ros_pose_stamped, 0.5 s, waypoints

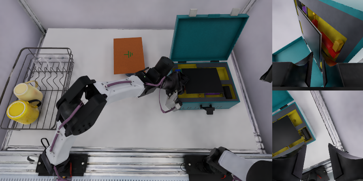R 265 -467 257, 58 -27 -77, -43 -90 -1, 54. L 340 -219 109, 3 -88 -47, -3 47 -88, 19. Camera -1 0 728, 43 0 -90, 1 -100 0
right_pose: {position: {x: 0.2652, y: -0.4667, z: 0.2575}, orientation: {x: 0.918, y: -0.206, z: 0.331, w: 0.071}}
right_gripper: {position: 0.0545}
left_pose: {position: {x: 0.3400, y: -0.2185, z: 0.1090}, orientation: {x: -0.021, y: 0.856, z: -0.516, w: 0.005}}
left_gripper: {position: 0.0185}

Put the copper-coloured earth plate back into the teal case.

right_pose: {position: {x: 0.2653, y: -0.4667, z: 0.2575}, orientation: {x: 0.918, y: -0.206, z: 0.330, w: 0.071}}
right_gripper: {position: 0.0548}
left_pose: {position: {x: 0.3376, y: -0.1898, z: 0.1291}, orientation: {x: -0.026, y: 0.857, z: -0.515, w: 0.006}}
left_gripper: {position: 0.0190}
